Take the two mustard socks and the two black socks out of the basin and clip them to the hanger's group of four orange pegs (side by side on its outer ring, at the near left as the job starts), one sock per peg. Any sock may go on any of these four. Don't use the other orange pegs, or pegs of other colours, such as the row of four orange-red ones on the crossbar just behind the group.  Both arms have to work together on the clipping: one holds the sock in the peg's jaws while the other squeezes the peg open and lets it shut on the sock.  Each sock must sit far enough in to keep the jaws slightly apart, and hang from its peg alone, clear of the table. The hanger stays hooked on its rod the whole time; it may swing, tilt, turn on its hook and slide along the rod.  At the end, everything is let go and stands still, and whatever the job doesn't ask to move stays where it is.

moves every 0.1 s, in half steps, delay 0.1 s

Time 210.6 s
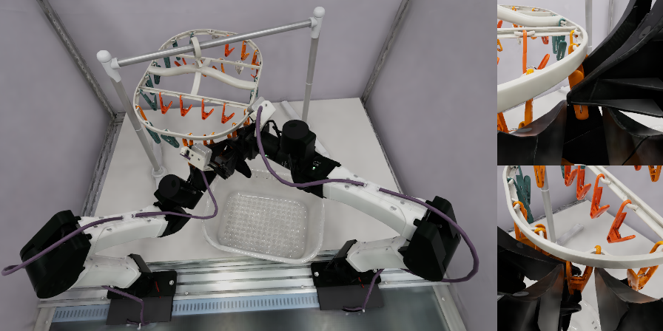C556 R482635369418501557557500582030 L483641367556466575580502440037

hold
hold
R500502498500500500505
R500502500500500500505
hold
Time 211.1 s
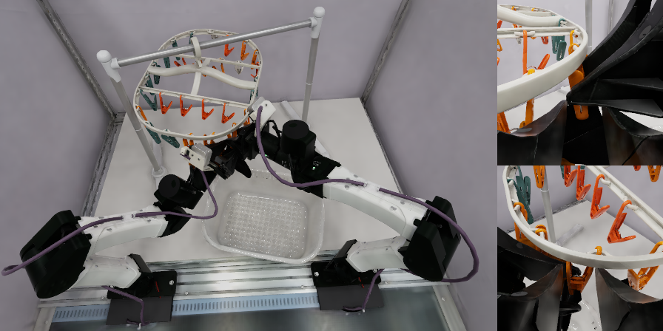C556 R482635369418501558558500582032 L483641367556466575580502440037

hold
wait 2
L500500500500500500514
R500502498 L500500500500500500513
L500500500500500500513
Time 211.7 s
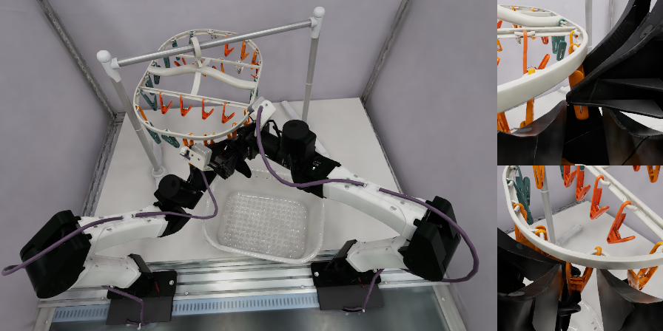C556 R482635369418501558558500582034 L483641367556466575581502441042

R500506498
R500506498
R500506498
R500506498
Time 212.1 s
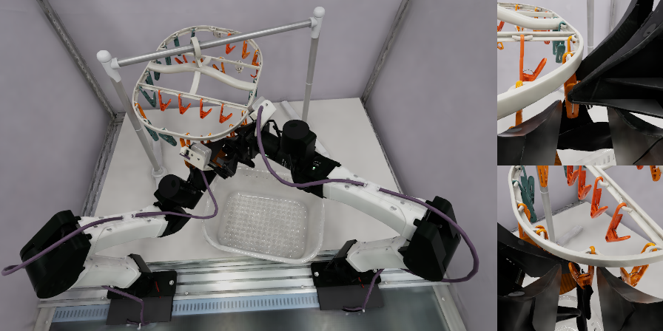C556 R482635369418500558558500582034 L483641367556466576581501441049

R502506498
R502506498
R510506493498500498506 L498506492
R519506485498500498506 L493514486
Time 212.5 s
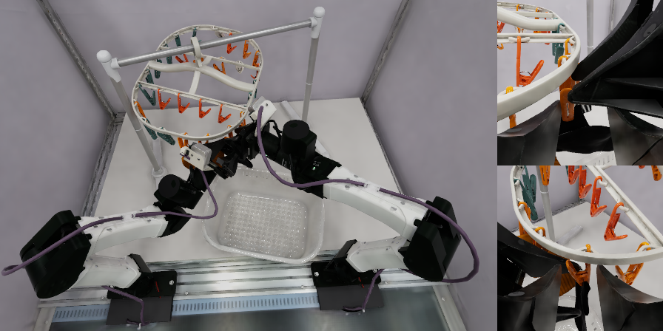C556 R483635369418500558558500582035 L483641367556466575581502441049

R536506474498500498507 L482526473
R546508465 L468540460
R554502459 L455548443
R558492463 L452550437
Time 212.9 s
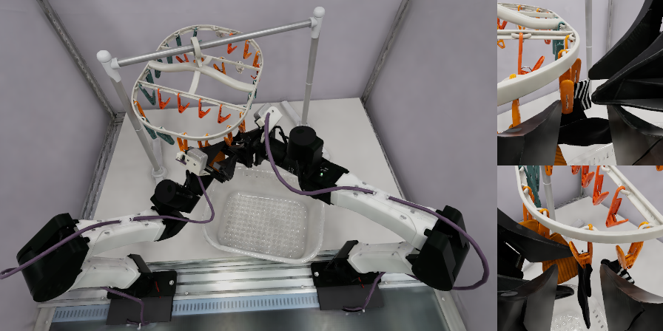C556 R487637364418503557557500582042 L480642364556464574580501440049

R554482471 L455556441494498506500
R544480472504502504520 L473552450494496508512
R534482472504502504520 L488554459491494512512
R526484473504502504514 L502556466489494513509
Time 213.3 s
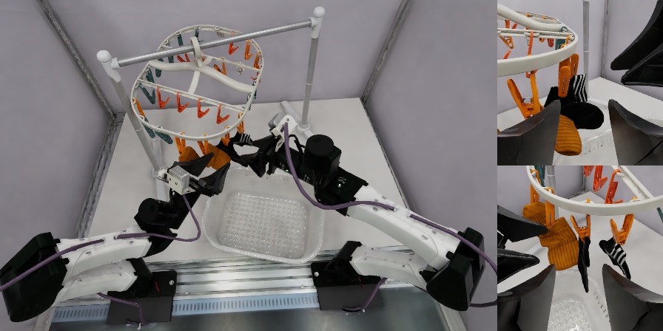C556 R494637358417503556556500583054 L475642354555458572579499439056

R519484475 L501558474487492517500
R513482483 L495556488489490517500
R511482487 L494558492489490517500
R511482491504506504500 L498566496487490521500
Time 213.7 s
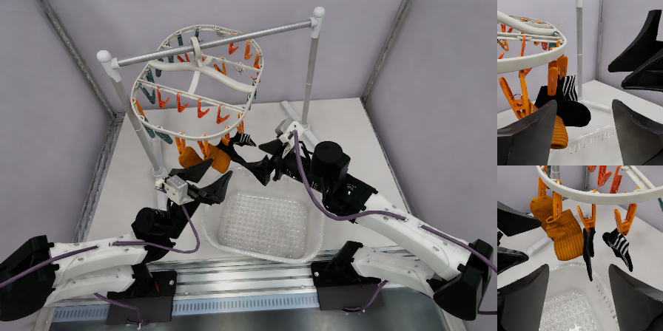C556 R497638354417503555555500583061 L475640348555456571578498438061

R513482491504506504500 L502568492487492521500
R515480491504506504500 L501562488489494521500
R515478491504506504500 L501564488489494521500
R512478497504506504500 L500564494489494521500
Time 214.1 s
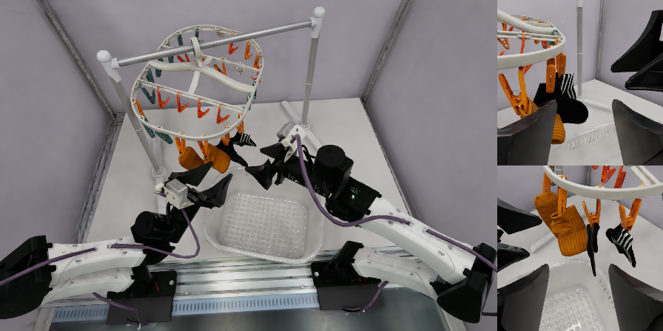C556 R498638351416503555555500584061 L475641346554456572579497439061

R508480500504506504500 L502566502489494523500
R506482504504506504500 L502568506489492523500
R506482506504506504500 L504568506489494523500
R504480506504506504500 L504568506489494523500
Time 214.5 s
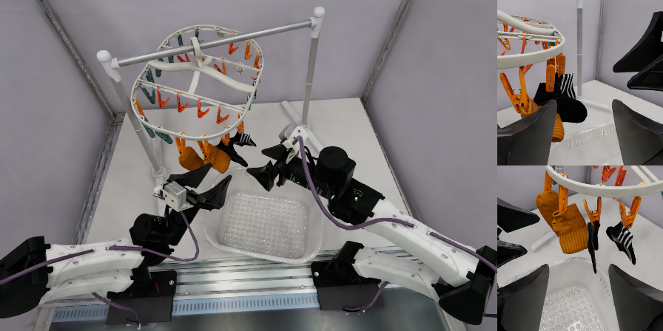C556 R499638350416504555555500584061 L475640345554456572579497439061

R504478506504506506500 L504566506489496523500
R504478506504506506500 L506558504489496521500
R504478504504504506500 L506544504491498516500
R502478502506502504500 L504524502495498510500
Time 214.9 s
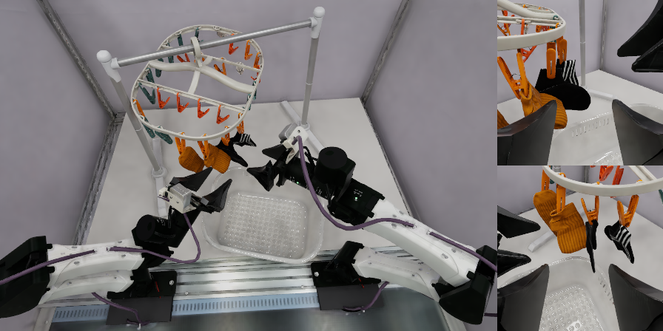C556 R499638351418504556556500583061 L475646345555462575581500441061

R500478500506500504500 L502512502
R500480500504500504500
R500482500504500504500
R500484500 L500494498
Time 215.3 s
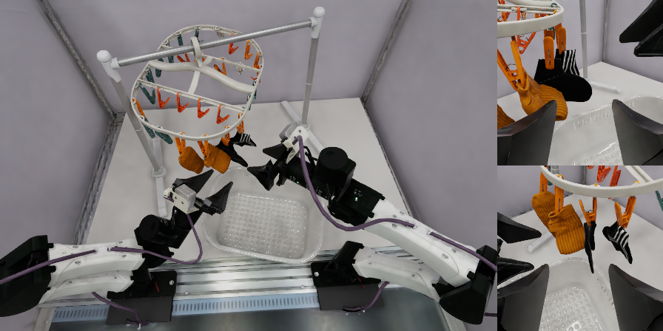C556 R500638351418503557557500582061 L475649345556466576581503442061

R500484500 L500494498
R500486500 L500494498
R500490500 L500494500
R500496500 L498494500
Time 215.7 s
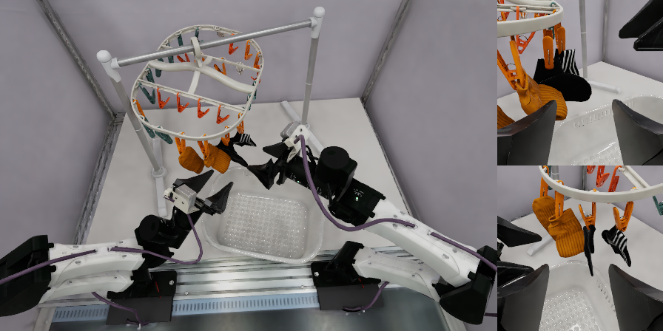C556 R500636351418501557557500582061 L475649345556466576581503441061

L498494500
L498494500
L500494500
L500494500
L500494500
L500496500
hold
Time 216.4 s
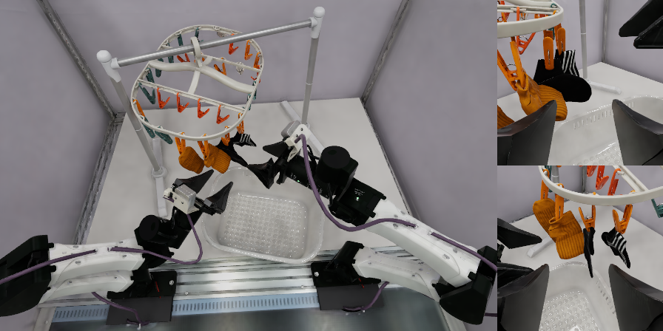C556 R500635351418501557557500582061 L475649345556466576581502441061

hold
hold
hold
hold
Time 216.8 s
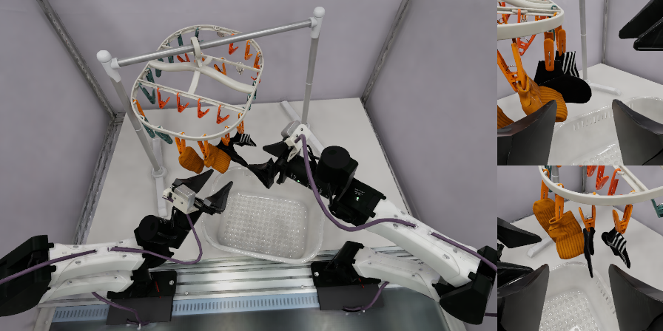C556 R500635351418501557557500582061 L475649345556465575581502441061

hold
hold
hold
hold
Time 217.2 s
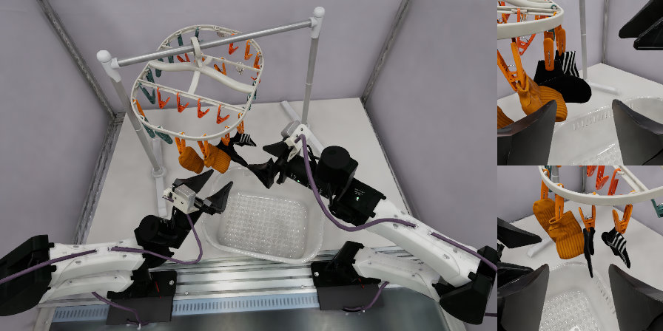C556 R500635351418501557557500582061 L475649345556465575581502441061

hold
hold
hold
hold
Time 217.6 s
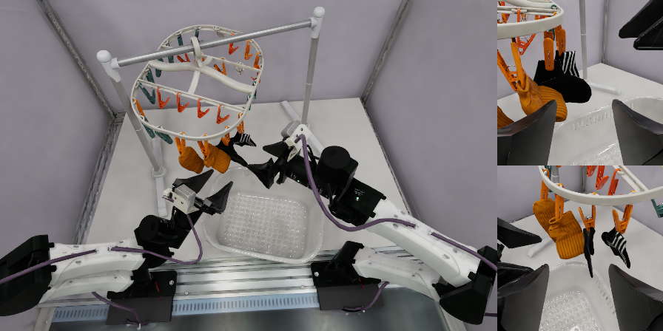C556 R500635351418501557557500582061 L475649345556465575581502441061

hold
hold
hold
hold
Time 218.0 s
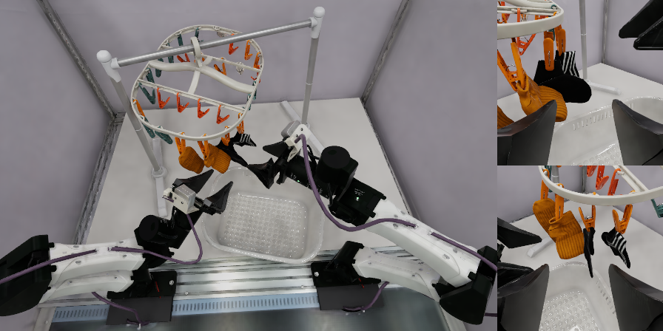C556 R500635351418501557557500582061 L475649345556465575581502441061

hold
hold
hold
hold
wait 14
done
